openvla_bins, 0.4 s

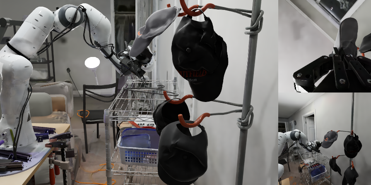R -7 -212 1166, -17 -19 -97, 78 58 -25, 7. Camera 417, 0 -97 -23

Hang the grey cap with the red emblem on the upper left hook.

137 136 129 132 128 113 0
